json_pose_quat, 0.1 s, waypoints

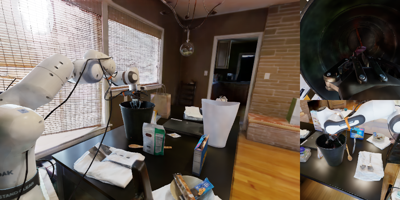R 718 231 204, 1 -18 -98, -3 98 -18, 22. Camera 6 -610 534, 69 69 -20, 71 -70 3
{"arm": {"position": [0.718, 0.231, 0.204], "rotation": [0.002, -0.016, 0.996, -0.091], "gripper": 0.022}}

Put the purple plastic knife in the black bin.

{"arm": {"position": [0.720, 0.233, 0.153], "rotation": [-0.039, -0.039, 0.997, -0.056], "gripper": 0.000}}
